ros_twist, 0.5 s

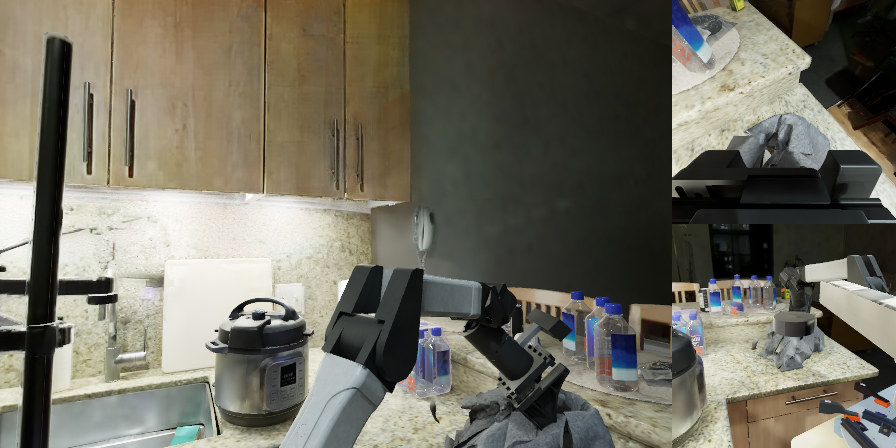R 556 -28 130, 50 -52 -69, -72 -69 0, 37. Camera -89 -284 437, 62 78 5, 78 -62 0

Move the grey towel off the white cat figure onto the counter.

twist: {linear: {x: 0.005, y: 0.006, z: 0.083}, angular: {x: -0.20, y: -0.14, z: 0.00}}
gripper: {position: 0.000}
